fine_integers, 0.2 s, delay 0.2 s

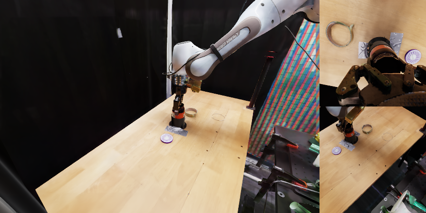R 670 115 96, 0 0 -100, -34 94 0, 71. Camera 356 660 477, 55 -67 -50, -78 -63 -1
67001,11487,9566,-5377,30909,-3,7142

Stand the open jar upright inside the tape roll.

66905,11345,15668,-5377,30909,-3,3139
